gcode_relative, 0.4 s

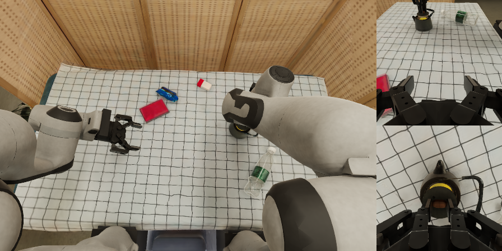R 483 -247 96, 0 4 -100, -42 -91 -3, 24. L 386 174 137, 3 -82 -58, -100 -4 0, 78. Camera 140 -12 874, 38 0 -93, 3 -100 1

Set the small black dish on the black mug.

T1 G91 G1 X0.4 Y-0.1 Z-5.5 A0.0 B0.0 C0.0 S0.0
T2 G91 G1 X0.0 Y0.0 Z0.0 A0.0 B0.0 C0.0 S78.5
